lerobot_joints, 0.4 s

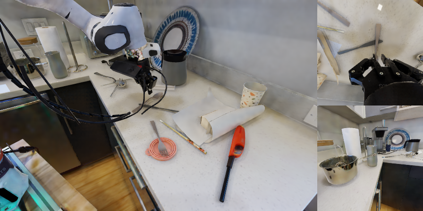R joints -12 5 -8 -126 7 144 -21, 561 -202 67, 22 -2 -98, 9 100 0, 29. Camera 71 -605 410, 68 47 -56, 56 -83 -2
{"j1.pos": -12.2, "j2.pos": 4.7, "j3.pos": -8.4, "j4.pos": -126.2, "j5.pos": 7.3, "j6.pos": 144.0, "j7.pos": -21.0, "grip.pos": 33}

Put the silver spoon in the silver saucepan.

{"j1.pos": -12.3, "j2.pos": 5.7, "j3.pos": -8.4, "j4.pos": -127.2, "j5.pos": 8.0, "j6.pos": 146.1, "j7.pos": -21.8, "grip.pos": 33}
